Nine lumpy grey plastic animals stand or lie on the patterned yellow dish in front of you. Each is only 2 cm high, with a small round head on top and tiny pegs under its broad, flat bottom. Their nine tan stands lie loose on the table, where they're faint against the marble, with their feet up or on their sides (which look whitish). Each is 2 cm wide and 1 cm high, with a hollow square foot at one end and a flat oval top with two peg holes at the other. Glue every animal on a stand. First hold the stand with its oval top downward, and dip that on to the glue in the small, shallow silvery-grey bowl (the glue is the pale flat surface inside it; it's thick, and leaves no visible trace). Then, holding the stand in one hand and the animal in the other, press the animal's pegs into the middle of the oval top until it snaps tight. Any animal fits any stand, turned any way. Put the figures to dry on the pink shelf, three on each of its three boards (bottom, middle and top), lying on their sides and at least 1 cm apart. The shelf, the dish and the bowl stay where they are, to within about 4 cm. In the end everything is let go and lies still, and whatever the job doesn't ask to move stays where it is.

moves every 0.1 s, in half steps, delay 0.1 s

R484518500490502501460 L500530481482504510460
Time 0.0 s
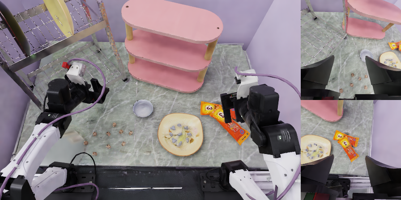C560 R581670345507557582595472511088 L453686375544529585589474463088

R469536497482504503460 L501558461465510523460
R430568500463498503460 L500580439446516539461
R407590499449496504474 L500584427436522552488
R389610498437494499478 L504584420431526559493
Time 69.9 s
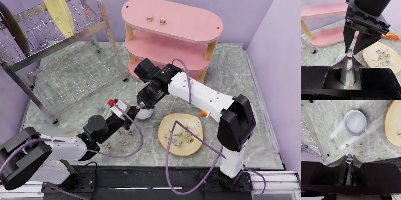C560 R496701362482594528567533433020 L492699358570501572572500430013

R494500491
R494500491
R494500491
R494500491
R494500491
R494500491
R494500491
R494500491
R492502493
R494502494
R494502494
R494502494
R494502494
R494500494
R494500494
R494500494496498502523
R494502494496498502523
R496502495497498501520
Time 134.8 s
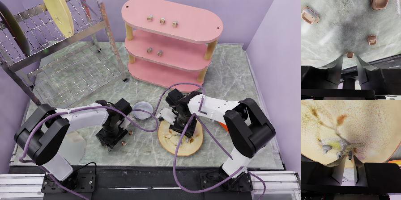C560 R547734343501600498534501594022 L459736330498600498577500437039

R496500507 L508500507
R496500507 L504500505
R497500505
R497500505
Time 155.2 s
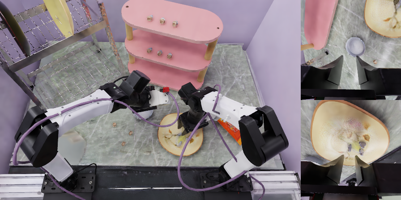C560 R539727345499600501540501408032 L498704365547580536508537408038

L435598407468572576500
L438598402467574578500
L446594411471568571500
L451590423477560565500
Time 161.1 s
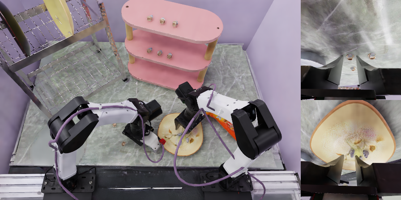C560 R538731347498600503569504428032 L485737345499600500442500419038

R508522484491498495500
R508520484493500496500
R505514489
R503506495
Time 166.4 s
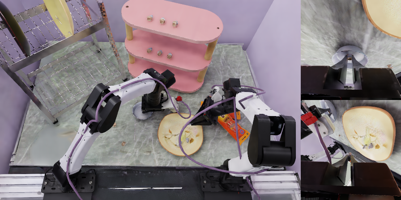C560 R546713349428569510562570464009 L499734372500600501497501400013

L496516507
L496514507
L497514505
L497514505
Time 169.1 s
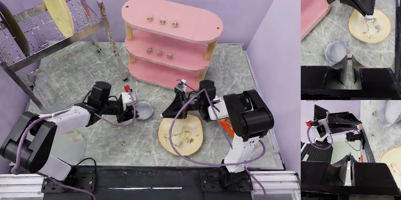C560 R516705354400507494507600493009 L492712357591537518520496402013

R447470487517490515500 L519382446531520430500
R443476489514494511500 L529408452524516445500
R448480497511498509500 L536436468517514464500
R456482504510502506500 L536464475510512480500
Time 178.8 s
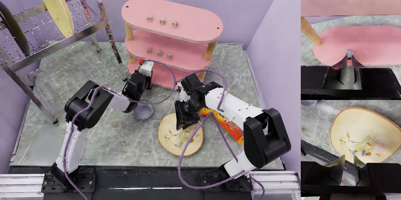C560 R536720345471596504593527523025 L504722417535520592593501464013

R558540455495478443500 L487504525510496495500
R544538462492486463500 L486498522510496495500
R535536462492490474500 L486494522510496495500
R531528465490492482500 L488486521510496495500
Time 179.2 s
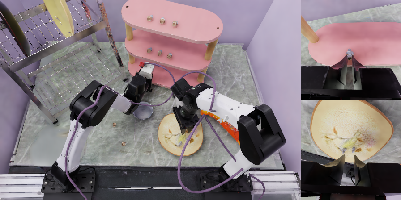C560 R541724343493600504594506532025 L504727418534520592594501465013

R524520468492494486500 L488482521509496496500
R518512471493494489500 L486480519509496496500
R518512471492494490500 L486480519508496498500
R519510469490494489500 L486480519508496498500
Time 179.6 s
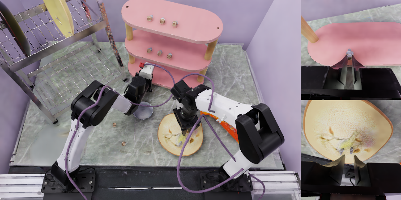C560 R542726342495600504594503533025 L504727418535519592594501465013

R520510468490494489500 L484482518508496498500
R518508471490494489500 L487484518507496497500
R515506476491496492500 L491488511
R509502485494498494500 L497494505
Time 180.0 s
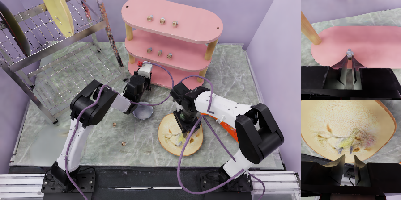C560 R543727340498600502594501534025 L503725420533516593594500466013

R508500491
R503500495 L502502497
L502502497
L502502497
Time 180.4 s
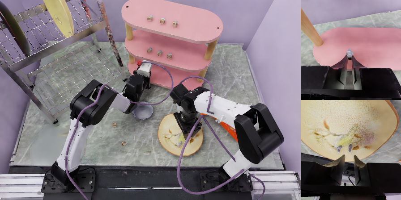C560 R544727339500600500594500534025 L502724421533515593594500467013

L502502497
L502502497
L502502497
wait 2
L498502499499500502514
L498502499499500502514
L498502499499500502512
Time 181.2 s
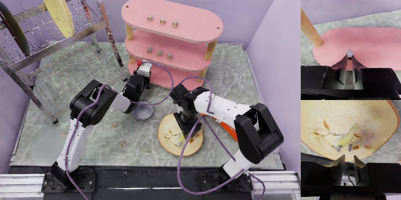C560 R544727339500600500594500535025 L502724421533515593594500467020

hold
hold
hold
hold
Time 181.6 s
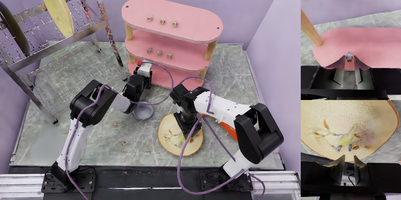C560 R544727339500600500594500535025 L502725421533515593594500467026

L494486480
L488470462
L470460419494504506500
L463434388495506509500
L461446368483524525500
L465468369472538539500
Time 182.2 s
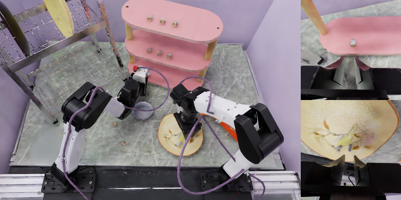C560 R544727339500600500594500535025 L495724409532523592594504466026

L459496379458552554512
L452528379447558564512
L443542379441562570509
L431548378440560571500
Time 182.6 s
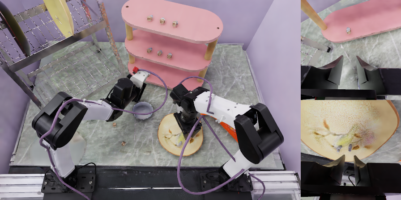C560 R544727339500600500594500535025 L490717394542542580583518447038

L431538383441562570500
L435518388443562566500
L438506390445562563500
L438502387444562562500
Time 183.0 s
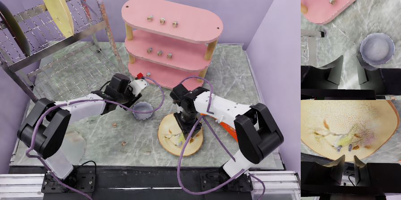C560 R544727339500600500594500535025 L481721381539573555559526424038

L437502384445560560500
L435502383443560559500
L438508387445556560500
L439516393445554560500
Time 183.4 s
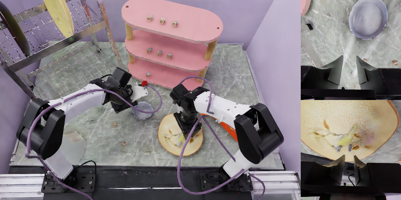C560 R544727339500600500594500535025 L473719371527591531531522408038

L451530404451548554500
L458538418458542549500
L465546439468530537500
L473550456476520528500
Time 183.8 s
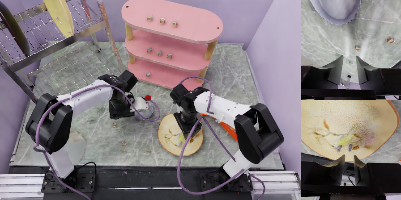C560 R544727339500600500594500535025 L469723361509599509506508401038

L480544467484512518500
L483538471487508513500
L487528471488504509500
L491518476490504505500
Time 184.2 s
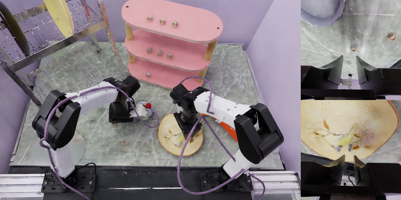C560 R544727339500600500594500535025 L466728359501600504500504400038

L494514480491502504500
L493512477491502504500
L493512477490502505500
L491512476490502505500
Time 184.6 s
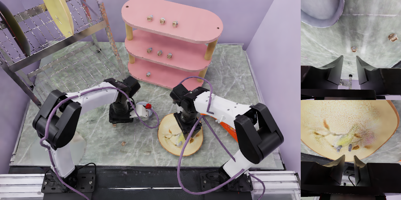C560 R544727339500600500594500535025 L467729359501600504499504400038

L493510477490502505500
L494508480492502505500
L495504485493500503500
L497502489
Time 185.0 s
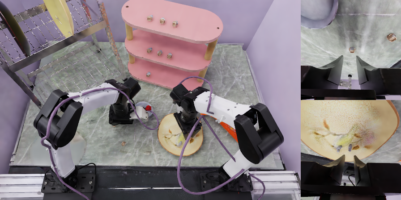C560 R544727339500600500594500535025 L466730358500600502498502400038

L499500495
hold
hold
hold
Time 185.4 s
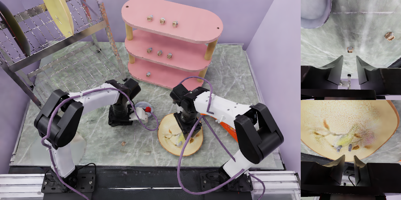C560 R544727339500600500594500535025 L465731356499600500498500400038

hold
L503498502
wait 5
R499508502 L502506504
R501516503 L502514504503502499500
R501522503500502500500 L502524504
R499528506502504501500 L503530502
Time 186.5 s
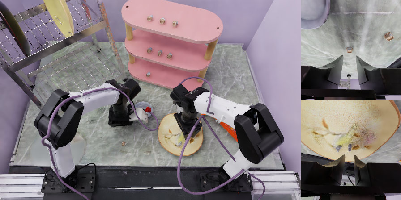C560 R545728338500600499594500535025 L466731356499600499498499400038

R497530510 L500534500
R497534510502506501500 L501532498500504500500
R497532510502506501500 L502524501
R497530510502508501500 L503516502
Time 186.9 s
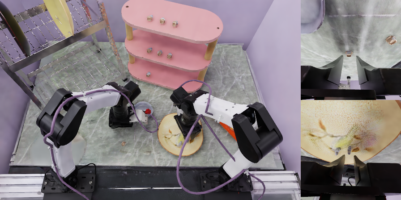C560 R545731337500600499594500535025 L465735356498600499498499400038

R495522511502508501500 L502510501
R495516511502506501500 L500508500
R495512511502506501500 L500508500
R498510508502506501500 L500506500
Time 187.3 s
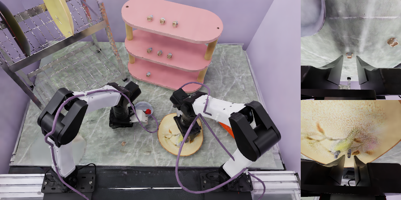C560 R545733338500600499594500534025 L466736356499600499498499400038

R499508506500506500500 L502504501
R499508506500506500500
R499506506
R499504506
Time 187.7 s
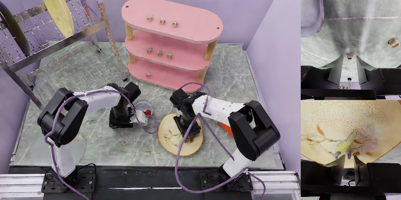C560 R545734338500600499594500533025 L466736356499600500497500400038

R499500506
hold
hold
hold
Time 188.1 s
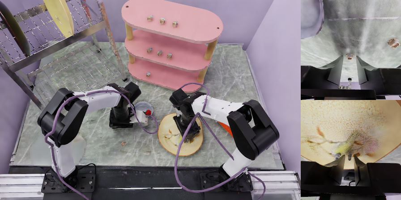C560 R544734338500600499595500532025 L466736356499600500496500400038

R499498502500500500480 L498500499500500500471
R499498502500500500480 L498500499500500500471
R499498502500500500486 L498500499500500500479
hold
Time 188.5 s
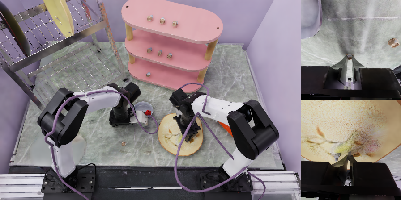C560 R544735338500600499595500532009 L466736356499600499496499400013

hold
hold
L500500500500500500505
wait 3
R503474495497500501500
R506450487494500499500
R499426483491498515500 L497476493499498502500
R495410478489496533500 L493452489495498504500
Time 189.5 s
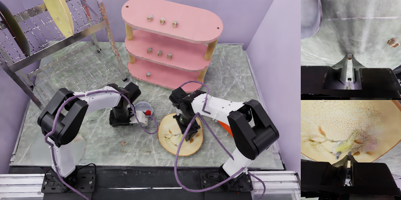C560 R544732339500600498595500532009 L466736356499600499496499400013

R495406474487494560500 L520436503495488504500
R496408467484492577500 L548418517497480505500
R501418463483492586500 L599424549501470503500
R503426457483492590500 L623450559497464505500
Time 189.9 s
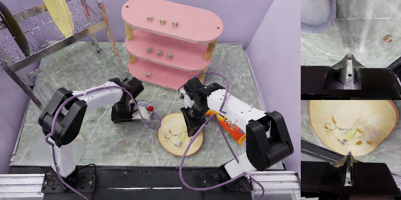C560 R545719338476597496593524527009 L471728359499600500499500400013

R504440455483492581500 L625478560493464508500
R503452453484492572500 L619490558494464506500
R498464457488492558500 L586502540496472502500
R497474463491494546500 L558512528499478502500
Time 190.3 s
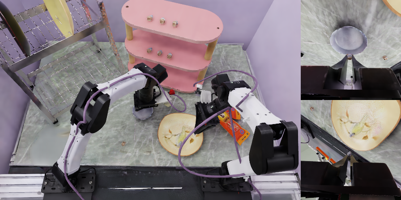C560 R550711337445583492581555521009 L494726372500600501510501401013

R493484465491494534500 L520528505496484502500
R491490469491494527500 L507538500498488503500
R489494472492494521500 L499538497499490502500
R490498475492496516500 L499536497499492502500
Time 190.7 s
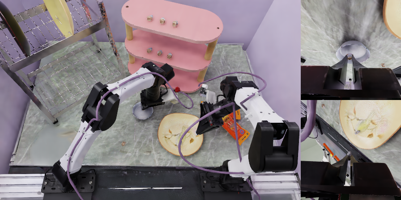C560 R551708336435576491573565520009 L498731374499600500515500401013

R488498477493496515500 L502532501500494500500
R489500479494496513500 L505526503503494499500
R489500479494496513500 L505518503503494499500
R489500479495496511500 L503516502503494499500
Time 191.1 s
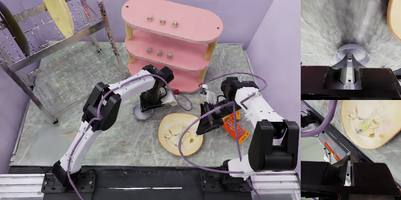C560 R550708335434574490572567520009 L497734374498600499515499401013

R490500482495498509500 L503516502501494498500
R493498489497498505500 L503516502501494498500
R496498495 L503516502501494498500
L503516502501494498500
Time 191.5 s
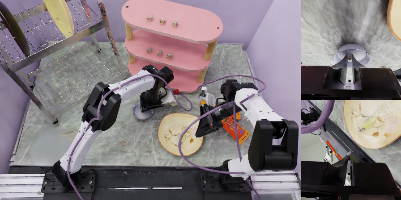C560 R549708333431571487569570519009 L497734374498600499515499401013

L503516502501494498500
L503516502501494498500
L503516502501494498500
L503516502501494498500
L503516502501494498500
L503516502501494498500
L503516502503494499500
L503516502501494498500
L503516502501494498500
R475494518500504516500 L503490502501494498500
R450486535498508534500 L504464500501494498500
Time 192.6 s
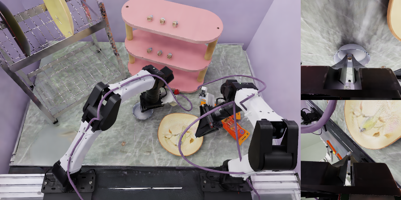C560 R549708333430571487568571519009 L497734374498600499515499401013

R428484557494518548500 L519440500504494479500
R415484570491528553500 L533418499507496458500
R410482574489530557500 L542398497510492426500
R411478577490532559500 L549372504515488399500
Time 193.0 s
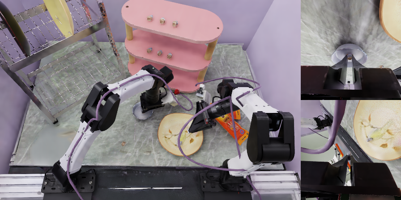C560 R541707338418557491556582510009 L498732371504600496515496401013

R417474576490526559500 L546362514522488382500
R421470572491518560500 L541364525530488378500
R427464566496508556500 L531382514532490379500
R432460557502500555500 L529390499533492380500
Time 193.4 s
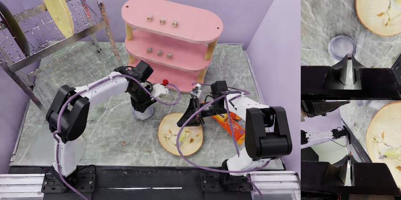C560 R531707345407536499536593496009 L498719366547588502519493402013

R437456546509492547500 L523388486533496380500
R440452536514488542500 L518374483536498379500
R439450526519482538500 L512360477541506382500
R441450516521480534500 L504352470548514386500
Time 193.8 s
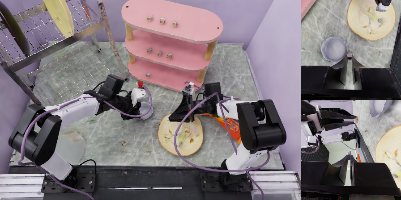C560 R522706351402517498517598492009 L494715358581557512522490403013

R439454508523480531500 L501358468553518401500
R439456500526482527500 L497366466555520414500
R433466499519488523500 L507392469543514430500
R427474500514494520500 L517416475530510443500
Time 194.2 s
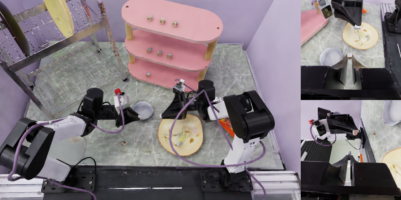C560 R515703352401506491506600496009 L493707351597520514516495401013

R440482503510498515500 L526442488517506464500
R452484510508504510500 L528466501506504478500
R468478518514508508500 L521464504506502487500
R478476521515508507500 L513466510506498490500
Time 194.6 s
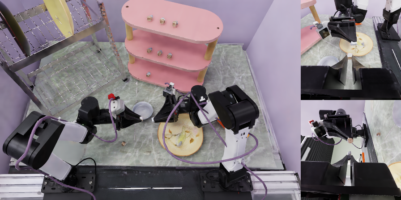C560 R508705348401502484503600493009 L496704348599505511511497401013

R483478525515508507500 L508470514507496492500
R484478523515508507500 L505470515507496492500
R485478521515508507500 L505472515507496492500
R485478521515506507500 L505472515507496492500
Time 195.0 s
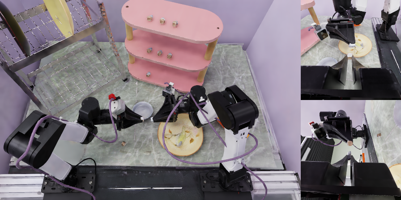C560 R507704349401502485503600493009 L496703348599504510510497401013

R487480518515506507500 L505474515507496492500
R490486513511504505500 L503480514505496496500
R495494504505502503500 L503486511
L501496505
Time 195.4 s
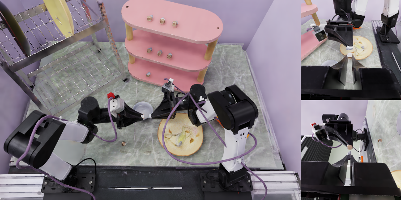C560 R505702351401500488500600500009 L497700349599501511511499401013

hold
hold
R500504500
R500504500
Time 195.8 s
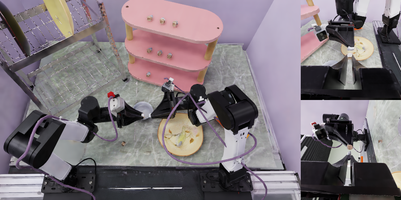C560 R505701351401499488499600501009 L497699350599500512512500401013

R500504500
R500504500
hold
hold
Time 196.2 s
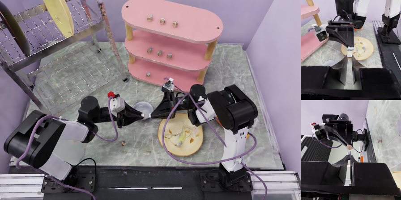C560 R505702351401499488499600500009 L497700350599501512512499401013

hold
hold
hold
hold
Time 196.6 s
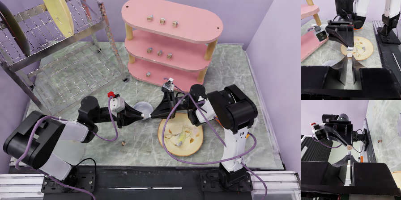C560 R505702351401499488499600500009 L497700349599501512512499401013

R495502501
R487502502498502499500
R483502501
R479502499
R480502502
R480500502
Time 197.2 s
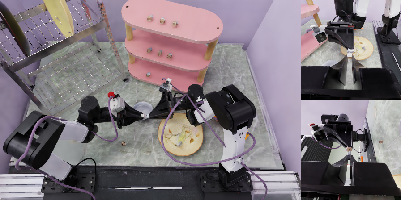C560 R503701351401500488500600500009 L497700349599501512512499401013

R479502499
R480502497
R485502498
R489502498
